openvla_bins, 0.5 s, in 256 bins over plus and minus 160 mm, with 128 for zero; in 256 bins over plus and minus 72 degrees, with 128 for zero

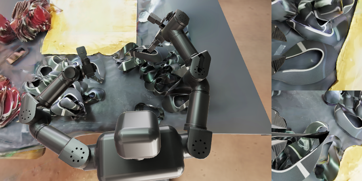R 93 -264 1029, -49 46 74, 30 -71 64, 24. L -313 -125 1068, -27 -2 96, 91 -32 25, 26. Camera 1109, -2 -34 -94

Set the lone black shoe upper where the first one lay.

128 128 128 128 128 128 65 157 128 157 116 109 108 69
